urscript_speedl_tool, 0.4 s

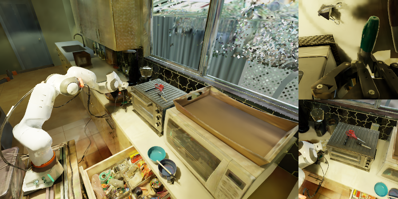R -193 756 1212, 40 90 15, -45 5 89, 17. Camera 822, 0 52 85, 100 0 0

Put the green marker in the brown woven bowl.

speedl(in_tool([0.001, 0.000, 0.003, 0.00, 0.00, 0.00]), a=5)
rq_move(255)
